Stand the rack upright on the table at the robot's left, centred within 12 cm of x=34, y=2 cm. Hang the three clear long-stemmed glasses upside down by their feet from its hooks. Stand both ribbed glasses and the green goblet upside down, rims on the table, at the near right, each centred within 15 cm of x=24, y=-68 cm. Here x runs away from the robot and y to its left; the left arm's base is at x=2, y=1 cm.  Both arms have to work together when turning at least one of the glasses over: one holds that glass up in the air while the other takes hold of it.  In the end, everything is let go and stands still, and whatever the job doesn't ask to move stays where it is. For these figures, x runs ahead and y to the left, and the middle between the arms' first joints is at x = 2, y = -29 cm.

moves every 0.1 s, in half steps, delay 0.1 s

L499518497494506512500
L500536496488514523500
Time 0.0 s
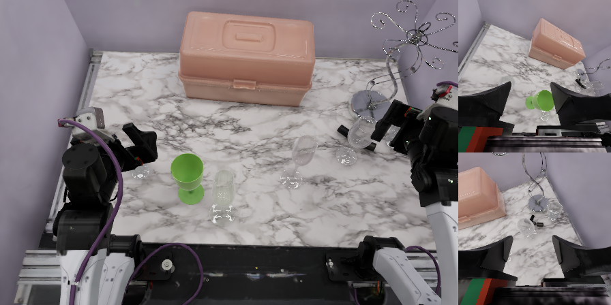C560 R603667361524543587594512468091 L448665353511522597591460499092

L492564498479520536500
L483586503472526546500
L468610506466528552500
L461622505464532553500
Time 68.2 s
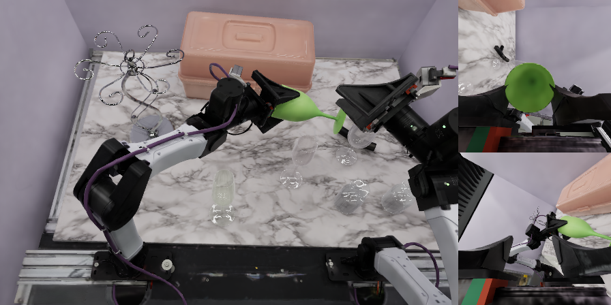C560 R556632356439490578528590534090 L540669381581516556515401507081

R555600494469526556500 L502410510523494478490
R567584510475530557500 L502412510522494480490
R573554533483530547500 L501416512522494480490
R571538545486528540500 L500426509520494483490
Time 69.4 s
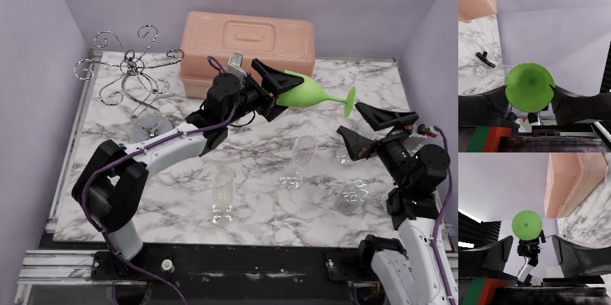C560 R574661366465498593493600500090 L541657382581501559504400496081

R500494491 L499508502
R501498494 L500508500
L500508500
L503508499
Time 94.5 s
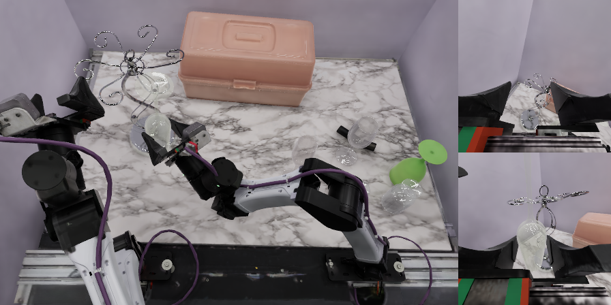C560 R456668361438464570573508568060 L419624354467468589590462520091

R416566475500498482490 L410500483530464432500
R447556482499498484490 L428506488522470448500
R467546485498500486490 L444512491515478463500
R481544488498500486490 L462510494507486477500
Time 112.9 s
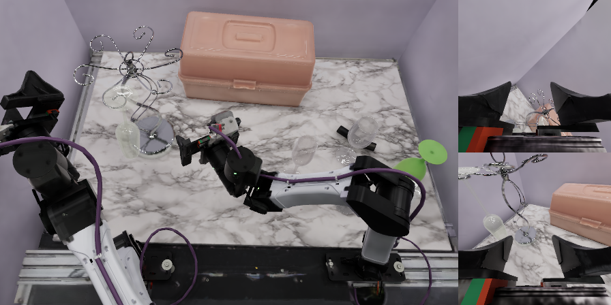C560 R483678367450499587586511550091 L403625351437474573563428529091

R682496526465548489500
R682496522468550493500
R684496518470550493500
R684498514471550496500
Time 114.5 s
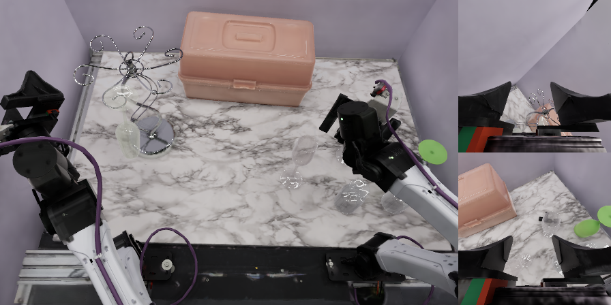C560 R580676370535542584589513456091 L403625351437474573563428529091

R563570496480522485500
R539548498487514491500
R523526498495508493500
R511510501500504496500
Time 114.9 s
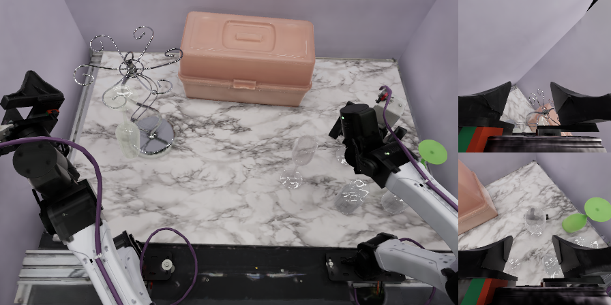C560 R589686369546548575584504446091 L403625351437474573563428529091

R506506501
R505504503
R505502503
R506502501
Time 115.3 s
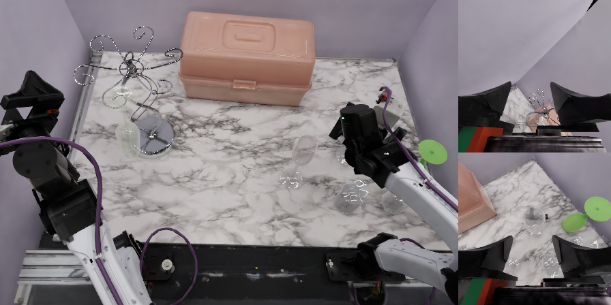C560 R590686369546548575584504446091 L403625351437474573563428529091

R506502501
R504500500
R504498500
R504498500
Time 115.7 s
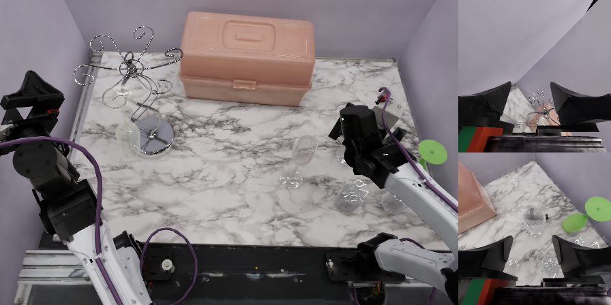C560 R590687370546547575584504446091 L403625351437474573563428529091

R504500500
hold
hold
hold
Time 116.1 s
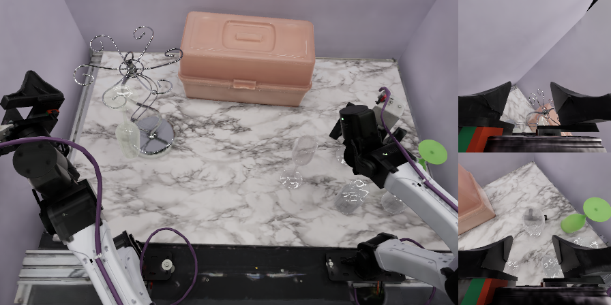C560 R590687370548547574583503445091 L403625351437474573563428529091

R502504521502496501500
R506506541505492503500
R519520550505494503500
R524530550503494504500
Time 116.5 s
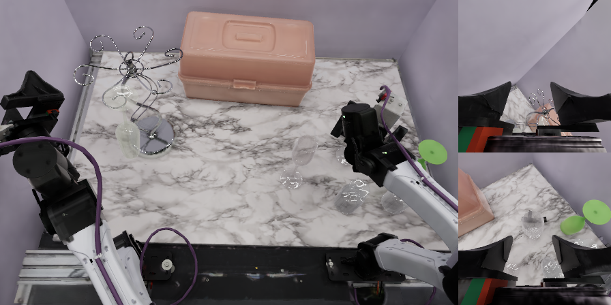C560 R593687372549546574583502444091 L403625351437474573563428529091

R517528545500494504500
R511522544502492505500
R503514538502492505500
R501512532504492506500
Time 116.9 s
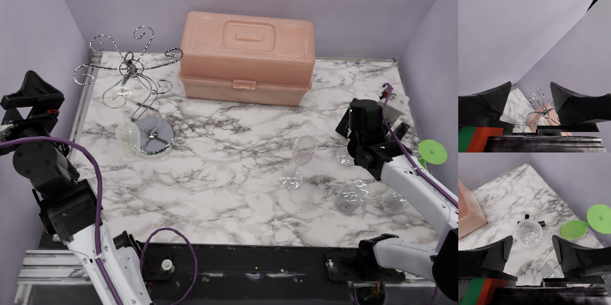C560 R598692377551546572581500442091 L403625351437474573563428529091

R499512524502492505500
R499514520500492504500
R495510513500492504500
R492506512502494505500
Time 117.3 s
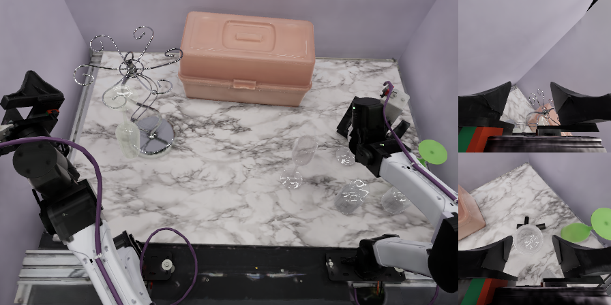C560 R600694380551546572581500442091 L403625351437474573563428529091

R489502508502494505500
R489500508502494505500
R490502506501494507500
R490502506501494507500
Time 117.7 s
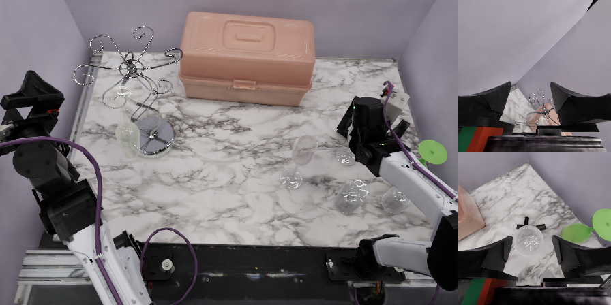C560 R600695380551546572582500442091 L403625351437474573563428529091

R490502506500494504460
R493500505501496503460
R495498504501498503460
R497500501501498503460
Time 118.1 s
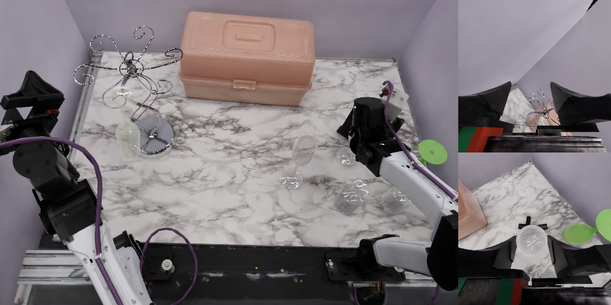C560 R599695381549547573583502444067 L403625351437474573563428529091

R497500501501500503460
R497500501501500503460
hold
hold
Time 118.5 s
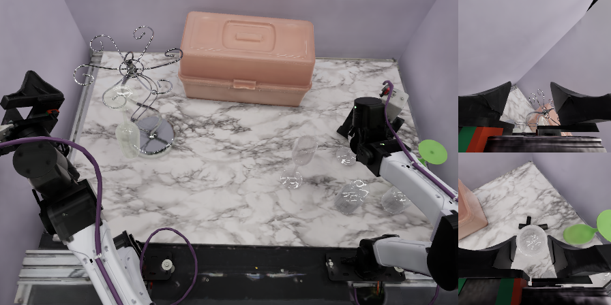C560 R599695381548547574583502444067 L403625351437474573563428529091

R500486491494500499490 L513504505501504494500
R501474480487500498490 L527508509501506489500
R483444489497498510490 L562506516505518482500
R468412501511498519490 L587504518507524477500
R435388512529496535490 L610498514513530471500
R408372518542494549490 L616494510516530468500
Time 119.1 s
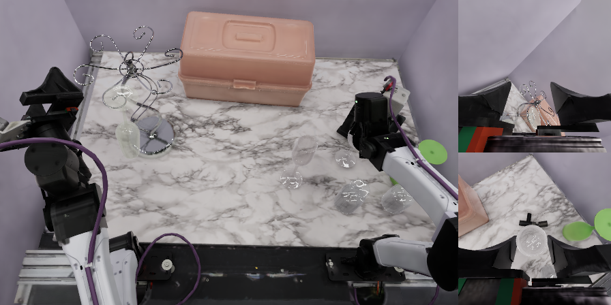C560 R597691380545552572583504445067 L416626355448476582563424517091

R385372513551492558490 L620498507516530461500
R378376509554492566490 L617504508512528455500
R379376508558494570490 L622516513507526452500
R383370510563496575490 L627524520503524450500
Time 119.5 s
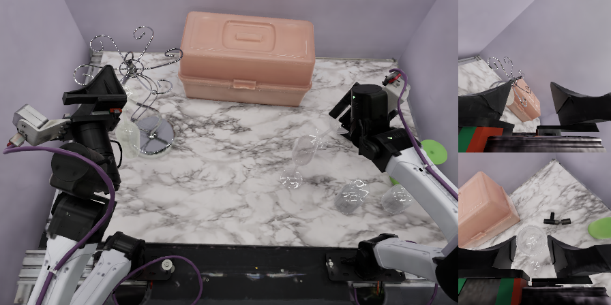C560 R581679382528547584582534454067 L441625358469477592551414495091

R387362510570500583490 L637532526498522452500
R392358510575502590490 L644536527495522453500
R400370503571502595490 L645532520494522454500
R409386498564504598490 L644530518494522454500
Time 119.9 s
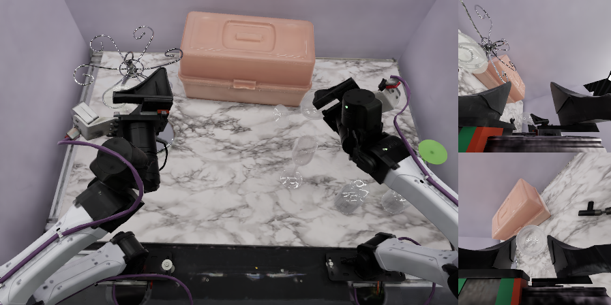C560 R562667382509532594566569471067 L467630361485484598532406490091

R412396496554500600490 L647534515494522454500
R415396495549498602490 L651534517494522454500
R424404499540496593490 L651538517493524456500
R431416503533496584490 L647534519493522456500
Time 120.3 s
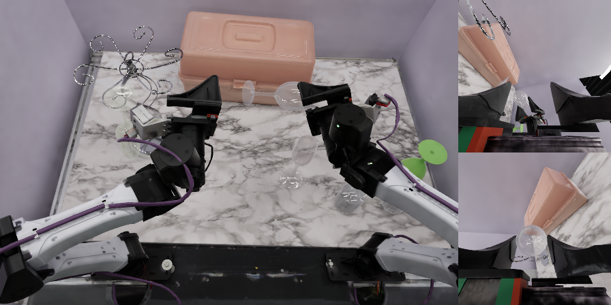C560 R547659381495514599533594488067 L492640365497492600517402493091

R448442505523496564490 L628534518491520460500
R461460505518498548490 L615526516493518461500
R481466502515502532490 L588522513495514470500
R494464499512502524490 L568520512495512479500
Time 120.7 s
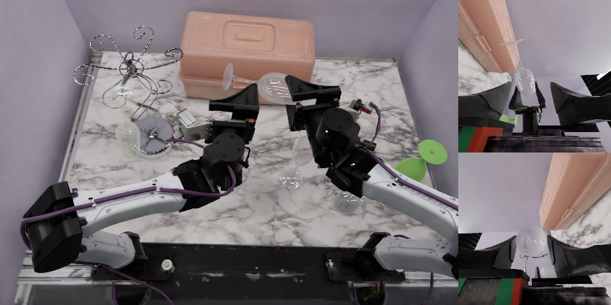C560 R538657382489506599509599495067 L512651369505498600505400498091

R500462496511504517490 L541504508497508485500
R505462496511504514490 L523488503500506487500
R505464496511504513490 L512478499501502489500
R505464496511504513490 L507480499502502492500
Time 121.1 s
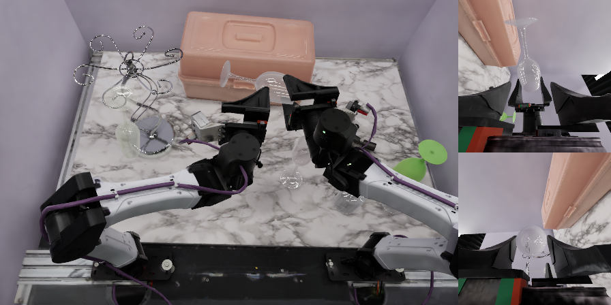C560 R537656382489505599505600496067 L518655370508500600501400500091

R505468496510504512490 L507482499501502494500
R505476496507502508490 L505484498
R504486497 L505486498
R504492497 L505494498
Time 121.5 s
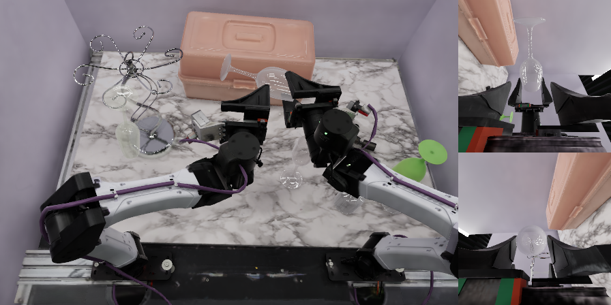C560 R537653382490501600501600499067 L519653370508499600498400499091

R504496497
L503504499
L500506500
L500506500
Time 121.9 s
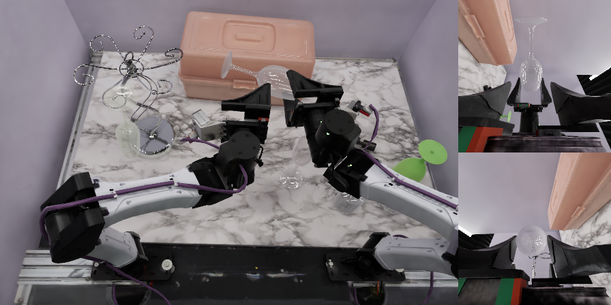C560 R537652382490499600499600501067 L519652370509499600496400499091

R497506501 L500506500
R499506502 L500506500
R499504502 L500504500
R497504501
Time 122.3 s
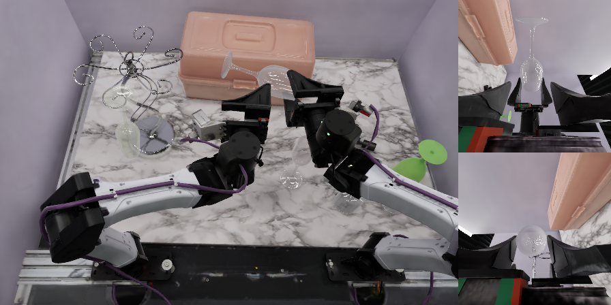C560 R537652382490499600499600501067 L519652370509499600497400499091

R499504502
R499504502
R499504502
hold
R499504502
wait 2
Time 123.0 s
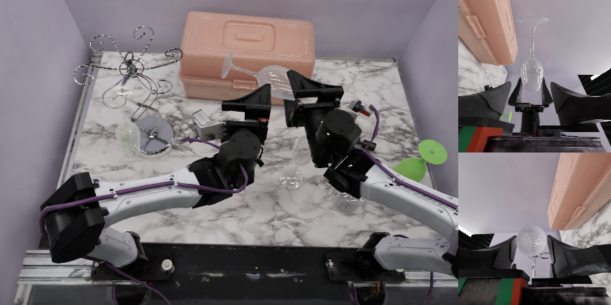C560 R537652382490499600500600501067 L519652370509499600497400500091

hold
hold
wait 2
L510498521502500501500
L518496539503502504500
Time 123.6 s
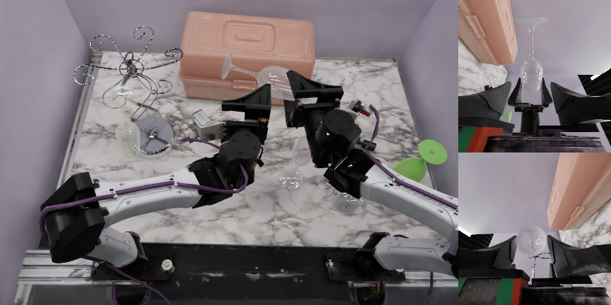C560 R537652382490500600500600500067 L519652370509499600498400500091

L527496557
L524492566504500502500
L516486565
L514482556505498498500
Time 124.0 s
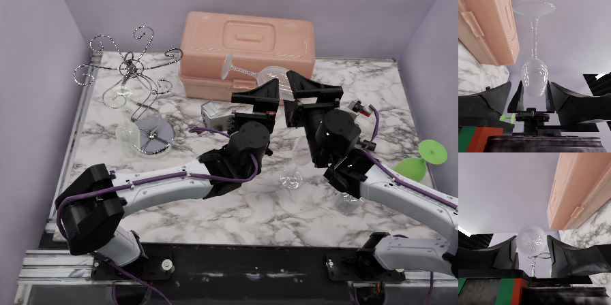C560 R537652382490500600500600500067 L524655377510501599501400501091

L508482545505498496500
L505480539505498496500
L501480534505496496500
L498480530505496496500
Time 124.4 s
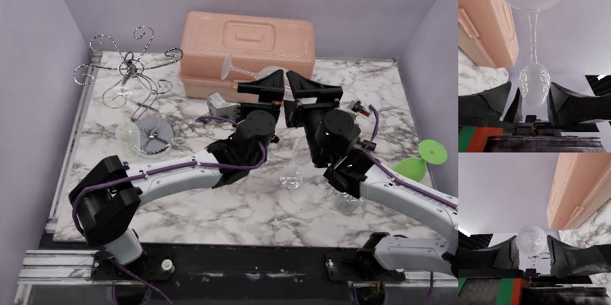C560 R537652382490500600500600500067 L527654383510501599501400501091

L494484524505496496500
L492486516505498496500
L489486512505498496500
L489484512505498496500
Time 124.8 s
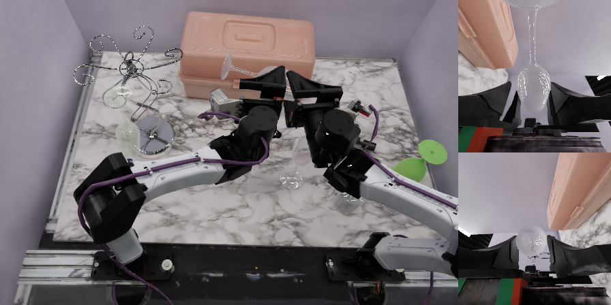C560 R537652382490500600500600500067 L528654385510501600501400501091

L489484512505496496500
L487484511505496496500
L490486511504496497460
L495488506503498499460
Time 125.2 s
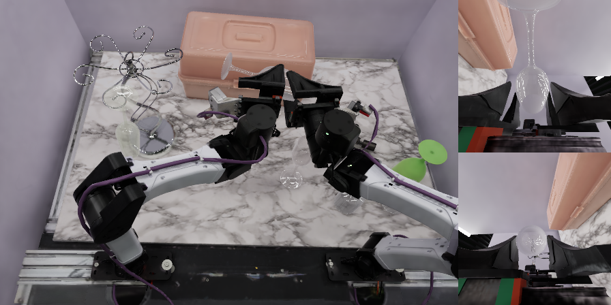C560 R537652382490500600500600500067 L527653386509500600500400500087

L496492503503498499460
L499496502502500501460
L497496501500500500460
L499496502500500500460
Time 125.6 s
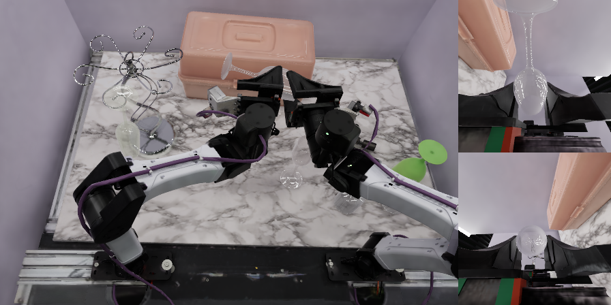C560 R537652382490500600500600500067 L527653386509499600500400499069

L499498502
hold
hold
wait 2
R500500500500500500525
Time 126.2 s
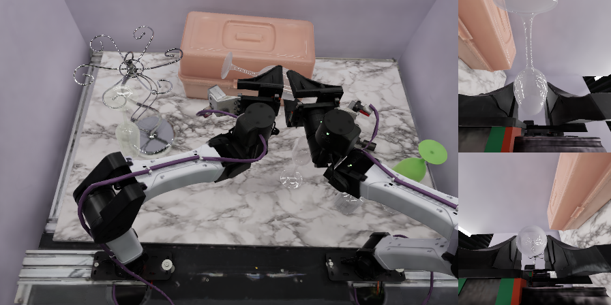C560 R537652382490500600500600500067 L527652386509499600500400499069

R501500498500500500525
R500500500500500500524
R501504498
R501506498 L505498494
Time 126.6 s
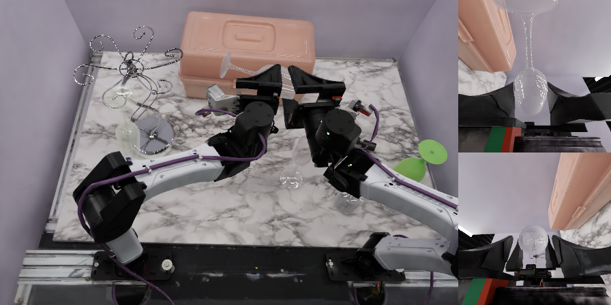C560 R537651382490499600499600501090 L526653387508499600500400499069

R501506498 L505498494
R500506500 L505498494
R500506500 L505498494
R501506498 L503496495
R508510484497504496500 L502498496
R516514470496508495500
R522516439494510495500
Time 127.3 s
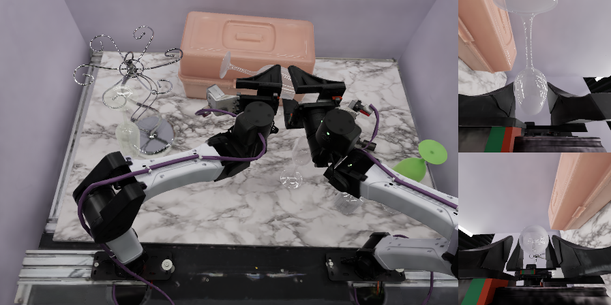C560 R537651381491499600499600501090 L526653387508499600500400499069

R525526416493512492500
R515542409488502485500
R506554413484496478500
R509574451471486465500 L499508511498508517490
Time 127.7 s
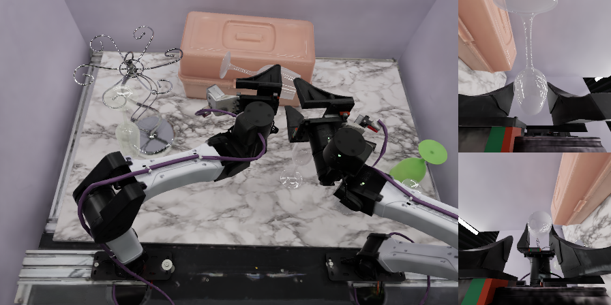C560 R538648368489497599496600502090 L526653387508499600500400499069

R513594480462480451500 L498518521494514533490
R537568528461478458500 L473518544492520554490
R551522558466478474500 L442512565491520570490
R541484582487466495500 L406498569496514583490
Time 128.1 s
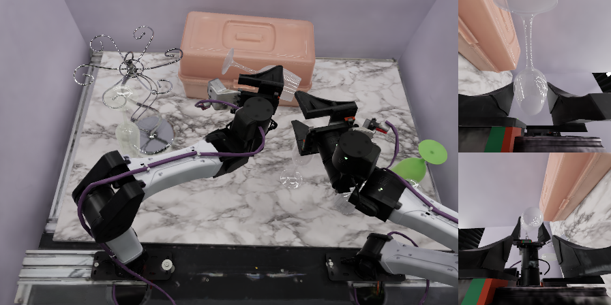C560 R543653367485511598510599491090 L526655390514504599513401502069

R512474590502452510500 L388478557504512589490
R495522598505440512500 L396466523516508596490
R490548607506436514500 L409462503528504600490
R503552598509440518500 L432474479538496601490
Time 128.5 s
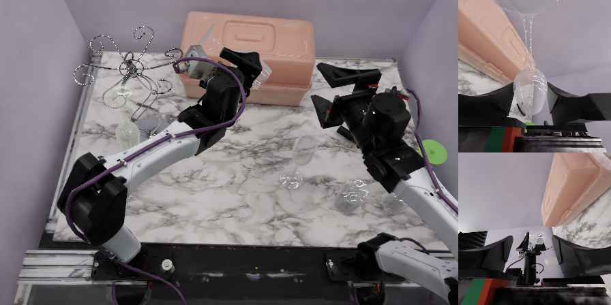C560 R554651384475512596506599489090 L510654400513509599550413502069

R514544582512444520500 L446496465544490599490
R517530554512458520500 L440520456546476594490
R518532543508470515500 L432522449548466585490
R502518521506478510500 L416522441546460573490
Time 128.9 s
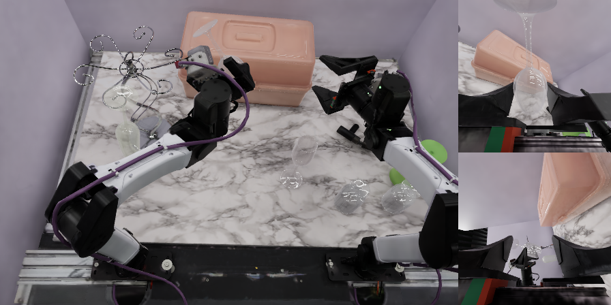C560 R561663401458512590500599487090 L503658395510499600584446491069

R495504506506484505500 L397518438543456560490
R490488497507490504500 L389512441535456545490
R493484496507494504500 L391510444529458535490
R496488498505496503500 L413508455519468523490
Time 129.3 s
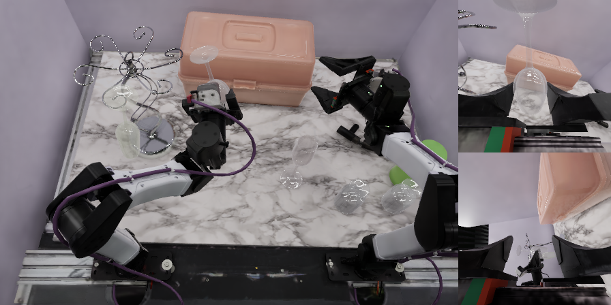C560 R560666403452510587499599487090 L493668387497486599598478500069

R498492499 L431514464512478520490
R500494500 L456514477507486513490
L472510484503492508490
L485504490502496505490
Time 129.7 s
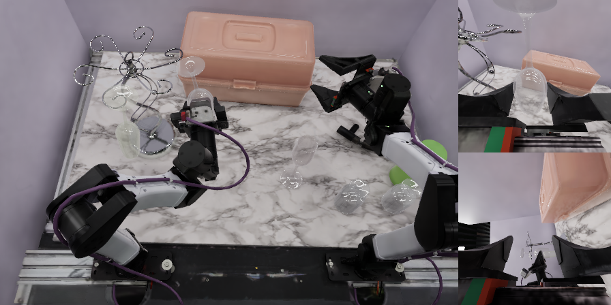C560 R560664402450508586498599490090 L484670383488479597599486509069

R504504502 L490508493
R504506502 L492510494
R501506503 L494510495
R501506503 L494510495
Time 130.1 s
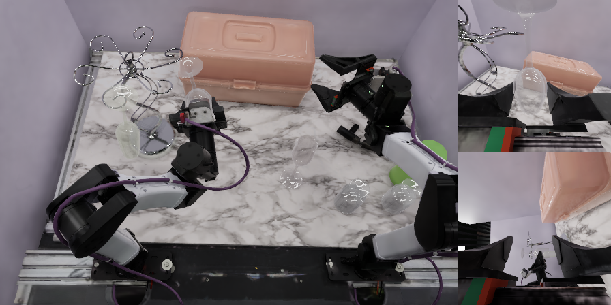C560 R560664402450507586498599490090 L483669382487478597599487510069

R501506503 L497506496
R500504500
hold
hold
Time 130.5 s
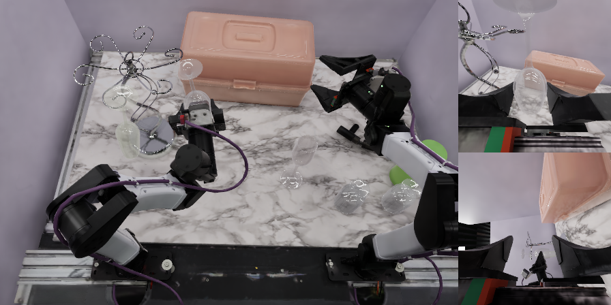C560 R560664403450508586498599490090 L482670382487479597599489511069

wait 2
L494502504500508500490
L487502504497514501490
L462492512501512498490
L440480521503506495490
L442488531502502496490
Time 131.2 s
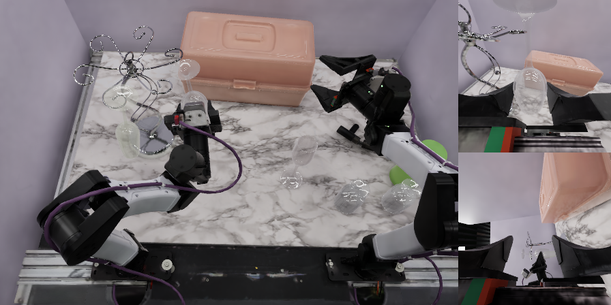C560 R560664403450508586498599490090 L479669382490478597599488507069

L455508535
L469516534495506504490
L472514528496506503490
L471510521496504503490
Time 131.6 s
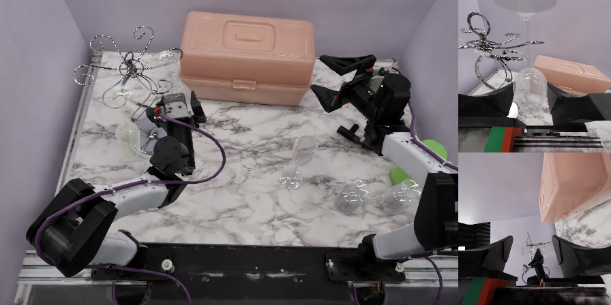C560 R560664403450508586498599490090 L470668386488476596599487510069

L469506513
L466504501
L462502492498502499490
L465504484
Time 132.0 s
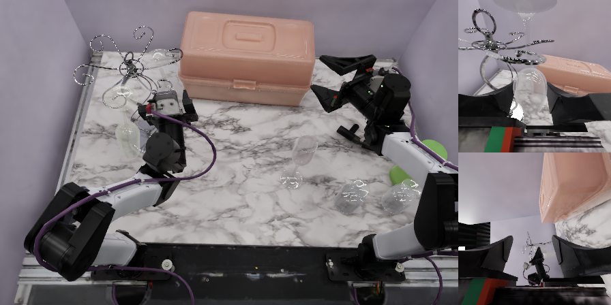C560 R560664403450508586498599490090 L464669387488477597599489510069

L469510482496500498490
L477512479
L485512477494500499490
L488502476
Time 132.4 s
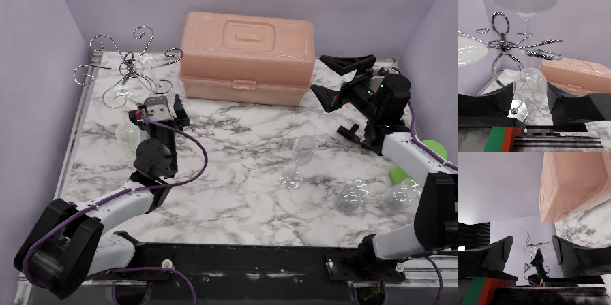C560 R560664403450508586498599490090 L460669384488477597599489510069

L490494475497500496490
L496492478499498497490
L502494479
L505502482497498501490
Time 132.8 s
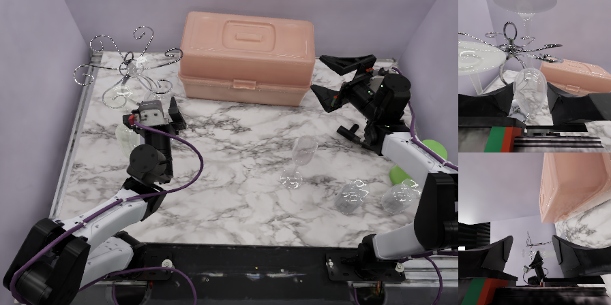C560 R560664403450508586498599490090 L459666379488476596599488509069

L504504484497496505490
L497502483499494506490
L499500484499494506490
L503500486502494505490
